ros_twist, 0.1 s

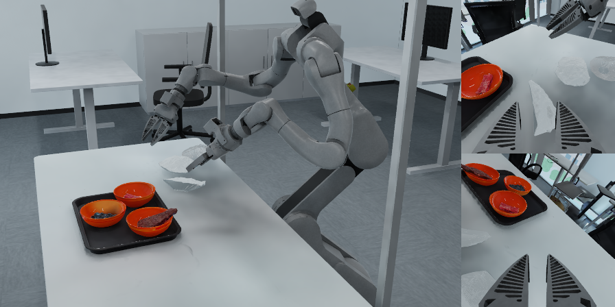R 592 -222 157, 56 46 -69, 81 -47 35, 35. L 413 2 122, 57 -48 -67, -65 -76 -1, 71. Base. Camera 535 1901 864, -13 -93 -34, -99 13 0

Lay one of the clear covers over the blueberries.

right_twist: {linear: {x: 0.000, y: 0.000, z: 0.000}, angular: {x: 0.00, y: 0.00, z: 0.00}}
right_gripper: {position: 0.036}
left_twist: {linear: {x: -0.025, y: -0.018, z: -0.036}, angular: {x: -0.04, y: 0.05, z: 0.00}}
left_gripper: {position: 0.072}
cmd_vel: {linear: {x: 0.000, y: 0.000}, angular: {z: 0.00}}
